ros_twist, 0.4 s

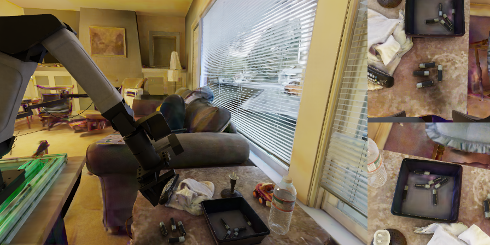R 393 -20 153, 46 -3 -89, -6 -100 0, 74. Camera 347 -487 500, 27 93 -26, 96 -27 3

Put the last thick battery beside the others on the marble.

finished: true
